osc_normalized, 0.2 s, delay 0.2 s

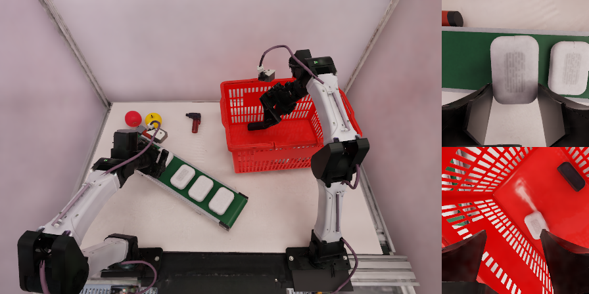R 411 -169 238, 17 57 -80, 79 -57 -23, 78. L 300 235 136, 64 -32 -70, -50 -86 -7, 60. Camera -140 -8 872, 56 2 -83, 0 -100 -2

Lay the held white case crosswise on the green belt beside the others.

[0.041, -0.105, -0.081, -0.076, -0.036, 0.116, -0.81, 0.004, 0.001, 0.007, -0.003, 0.000, -0.006, 0.55]
